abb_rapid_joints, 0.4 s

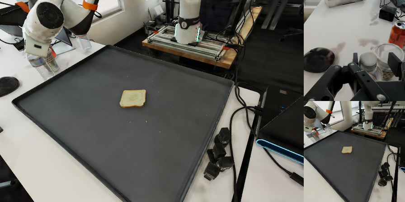R joints -22 45 -2 -83 -84 128 -59, 679 -466 191, 8 -90 -42, -100 -9 0, 53. Camera 878 372 463, -54 -43 -73, -57 82 -6
MoveAbsJ [-21.8,45.4,-1.8,-82.8,-83.9,127.7,-58.8], vmax, fine, tool0;
g_MoveTo 53.5;

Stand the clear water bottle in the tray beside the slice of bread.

MoveAbsJ [-22.4,47.6,-1.8,-79.8,-84.0,128.8,-60.0], vmax, fine, tool0;
g_MoveTo 0.4;
